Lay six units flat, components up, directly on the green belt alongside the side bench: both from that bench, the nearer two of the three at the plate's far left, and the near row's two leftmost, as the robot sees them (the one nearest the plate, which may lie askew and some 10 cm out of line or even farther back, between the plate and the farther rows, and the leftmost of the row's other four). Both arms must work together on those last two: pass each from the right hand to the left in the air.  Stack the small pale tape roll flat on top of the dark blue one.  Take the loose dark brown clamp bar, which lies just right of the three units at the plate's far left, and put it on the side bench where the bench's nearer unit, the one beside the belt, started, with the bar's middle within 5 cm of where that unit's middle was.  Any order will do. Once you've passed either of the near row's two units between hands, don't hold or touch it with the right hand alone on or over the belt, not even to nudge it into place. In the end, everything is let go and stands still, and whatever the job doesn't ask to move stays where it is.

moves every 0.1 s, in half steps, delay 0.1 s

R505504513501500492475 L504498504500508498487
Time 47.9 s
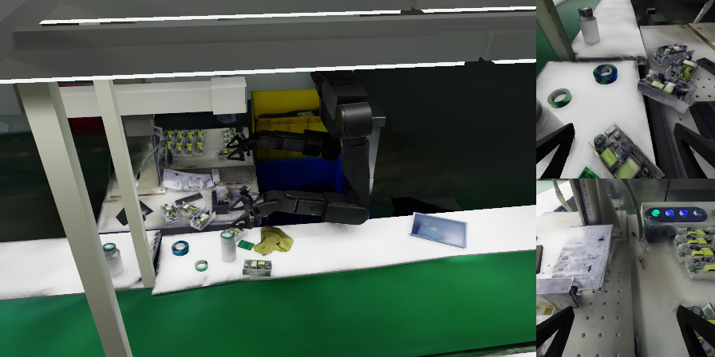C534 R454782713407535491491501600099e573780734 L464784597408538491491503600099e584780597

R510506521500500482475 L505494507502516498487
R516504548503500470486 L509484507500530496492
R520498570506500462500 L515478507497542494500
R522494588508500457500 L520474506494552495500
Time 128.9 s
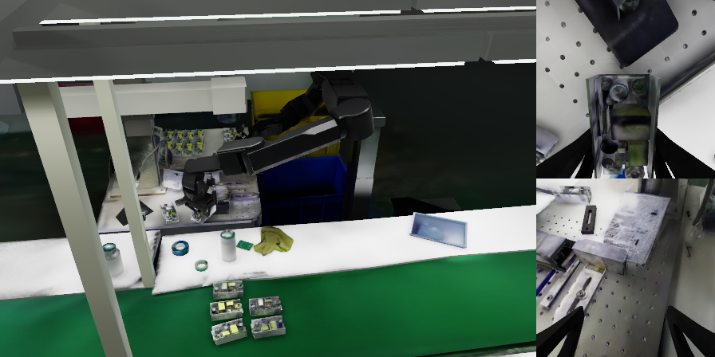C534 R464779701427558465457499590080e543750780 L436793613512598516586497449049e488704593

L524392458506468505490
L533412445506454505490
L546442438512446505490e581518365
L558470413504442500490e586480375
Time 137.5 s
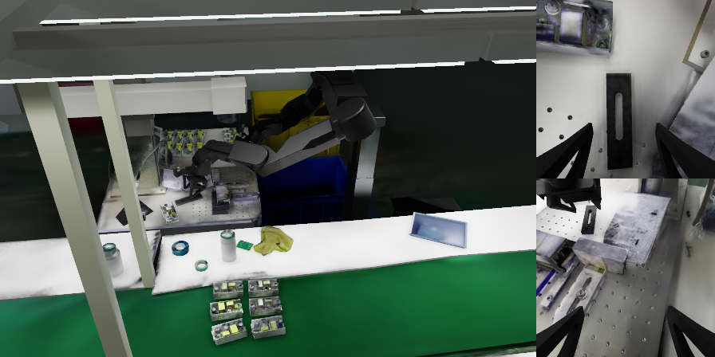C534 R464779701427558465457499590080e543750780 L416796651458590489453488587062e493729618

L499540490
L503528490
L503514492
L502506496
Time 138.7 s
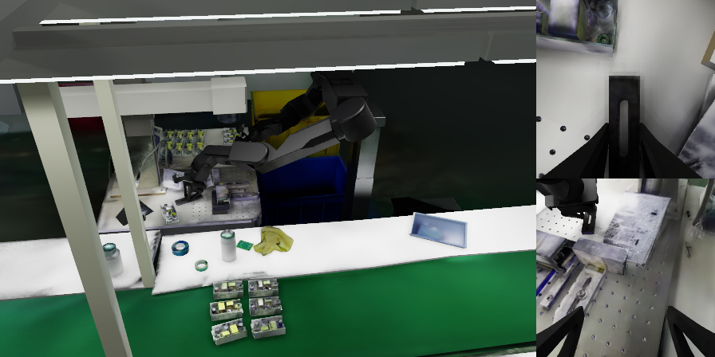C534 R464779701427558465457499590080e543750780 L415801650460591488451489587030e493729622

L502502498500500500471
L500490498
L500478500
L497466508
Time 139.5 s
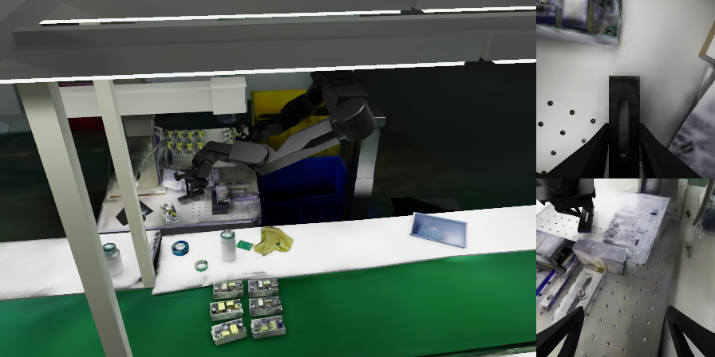C534 R464779701427558465457499590080e543750780 L418798650463592488449490586030e493729619

L508398483499508508490
L544416458499514510490
L574434441499518510490
L605462429501520506490
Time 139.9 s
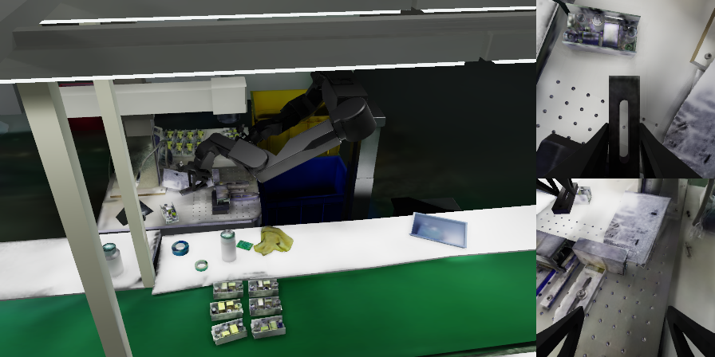C534 R464779701427558465457499590080e543750780 L424783643462592488451491586030e493727603

L627486425502522504490
L639498427502524502490
L639498427502522502490
L629492426502522504490
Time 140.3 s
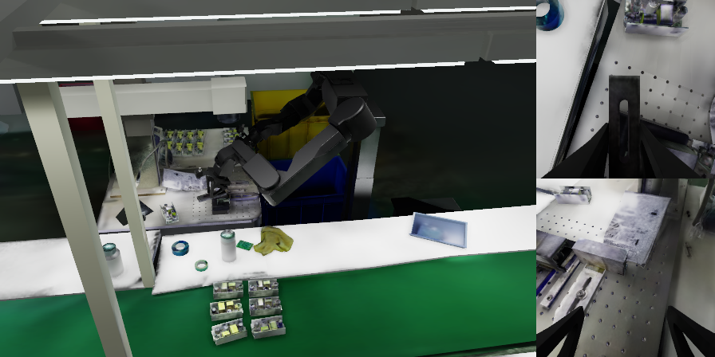C534 R464779701427558465457499590080e543750780 L446781626460591492459490591030e504730575

L625494427504520502490
L624498419502520502490e615508390
L623500413502518502490e630504394
L619504407502516498490
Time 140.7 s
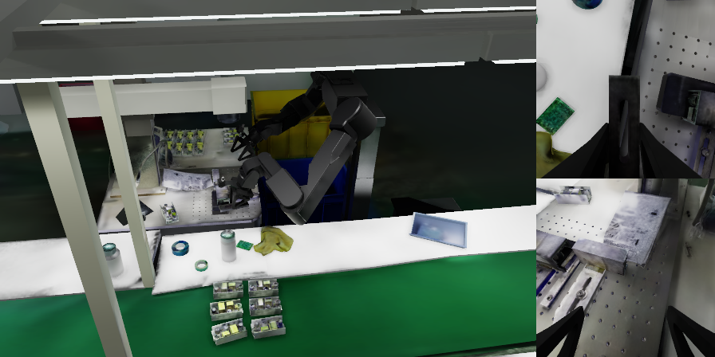C534 R464779701427558465457499590080e543750780 L468781609458591496470490595030e524730553

L610500398502516500490
L593502384500514502490
L584506371498512502490
L555518360498510500490
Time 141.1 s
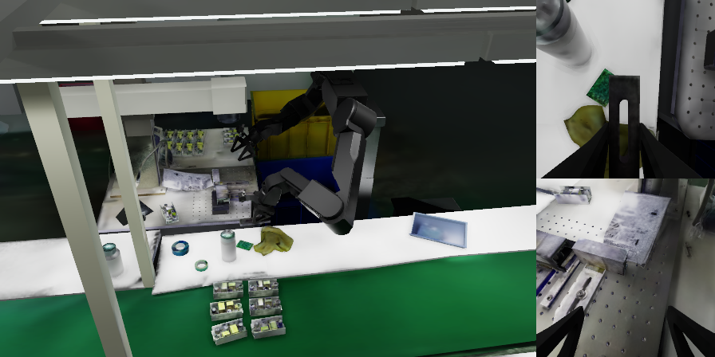C534 R464779701427558465457499590080e543750780 L488784589458591504483488598030e552724534

L526522348496508500490e600412461
L499546337492502499490e562442480
L491564338492500499490
L489576382492496497490
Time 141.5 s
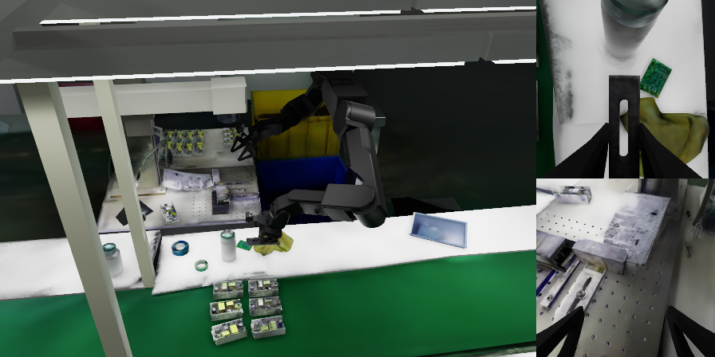C534 R464779701427558465457499590080e543750780 L492789566457590510494486599030e570710526

L490580417492492495490
L489562463
L493550491
L491530491
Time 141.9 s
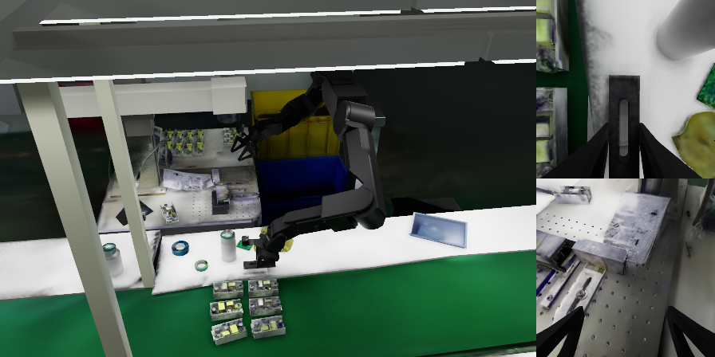C534 R464779701427558465457499590080e543750780 L490801553459591507491488599030e569713527

L491526487
L495518493
L496506498
L496500498
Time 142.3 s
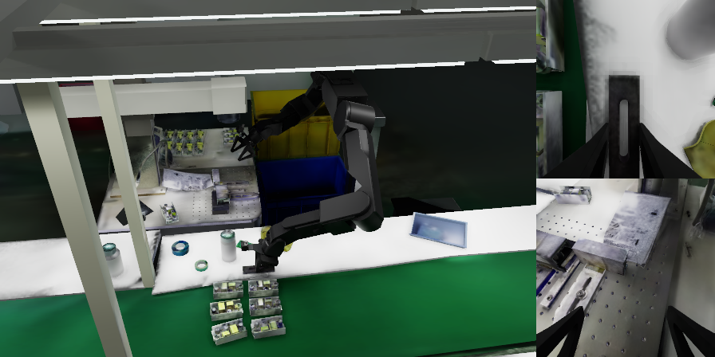C534 R464779701427558465457499590080e543750780 L490806552459591507491488599030e568717528

hold
L496500498
L496500498
hold
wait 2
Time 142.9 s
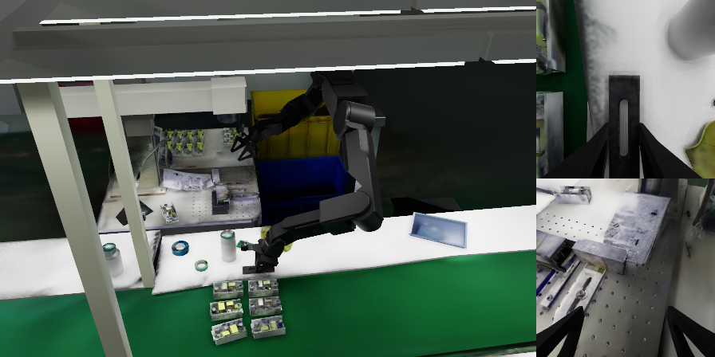C534 R464779701427558465457499590080e543750780 L490806552459591506491489599030e568717528

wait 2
L500500500500500500527
L500500500500500500527
L500500500500500500525
L500500500500500500507
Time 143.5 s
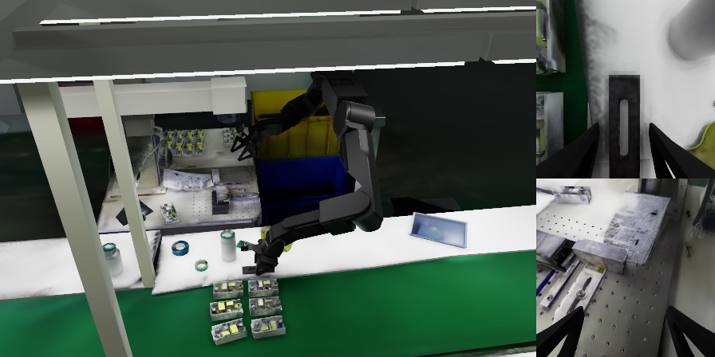C534 R464779701427558465457499590080e543750780 L489806551459591506491489599049e568717528

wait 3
L498488498
L498476496
L497446492
L497424490
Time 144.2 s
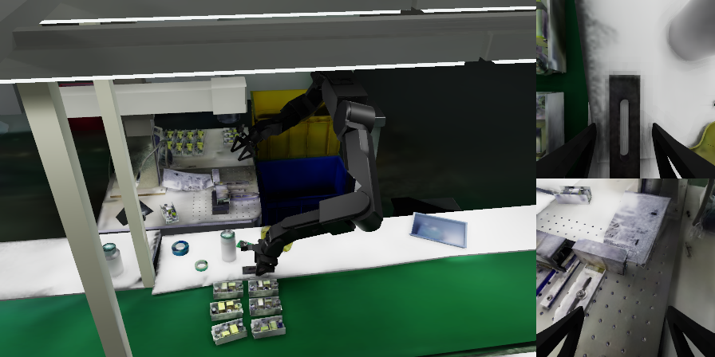C534 R464779701427558465457499590080e543750780 L490806551460592506491489599055e568716528

L478402480498502502500
L462402476498502498500
L425420465499500488525
L400438449496496480525
